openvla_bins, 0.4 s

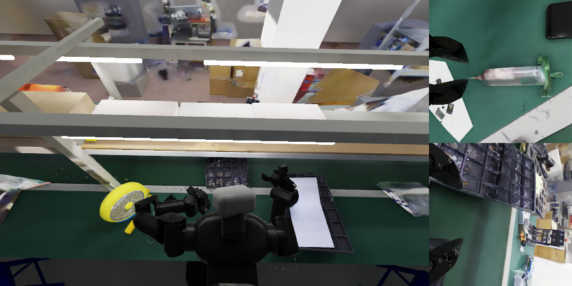R 398 214 1218, -22 -25 94, 97 -18 18, 92. L -62 500 1191, 10 69 71, 63 -60 49, 32. Camera 1307, 2 -62 -78

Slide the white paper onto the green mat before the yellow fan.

128 128 128 128 128 128 255 152 153 114 120 138 129 89
